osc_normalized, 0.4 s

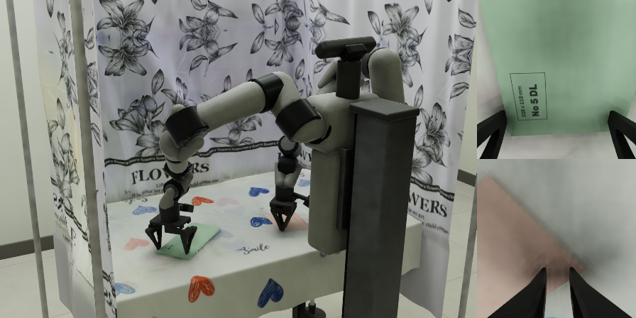R 261 -22 13, 1 2 -100, -58 81 1, 21. L 308 342 18, -4 -4 -100, -84 -54 5, 89. Camera -1131 1080 824, 79 -53 -32, -56 -83 0

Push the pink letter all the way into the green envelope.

[0.172, 0.144, 0.013, 0.009, -0.001, -0.412, 0.52, 0.150, -0.021, -0.003, 0.005, -0.001, -0.240, -0.99]
